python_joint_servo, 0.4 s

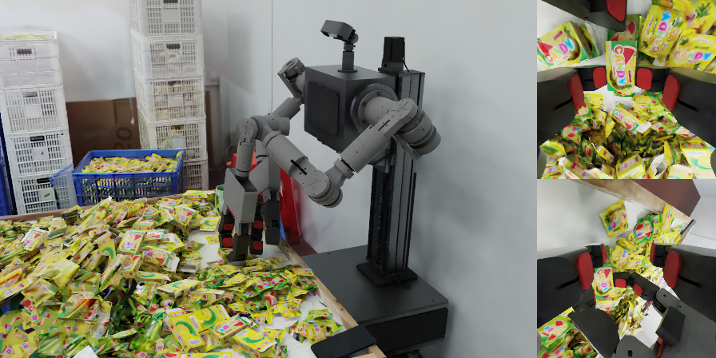R joints 143 -97 -144 -96 -135 -82 69, 365 160 62, 22 65 -72, -19 76 63, 106. L joints -136 -97 148 -88 -35 106 110, 469 134 27, 11 -10 -99, 2 99 -10, 26. Camera 903 1675 883, -32 -88 -34, -94 34 0
right.servo_j([2.493, -1.686, -2.516, -1.677, -2.360, -1.434, 1.200])
right.gripper.move(0.106)
left.servo_j([-2.373, -1.686, 2.586, -1.527, -0.606, 1.854, 1.928])
left.gripper.move(0.026)

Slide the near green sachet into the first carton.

right.servo_j([2.505, -1.687, -2.515, -1.663, -2.364, -1.419, 1.187])
left.servo_j([-2.377, -1.697, 2.584, -1.517, -0.614, 1.854, 1.930])
left.gripper.move(0.017)
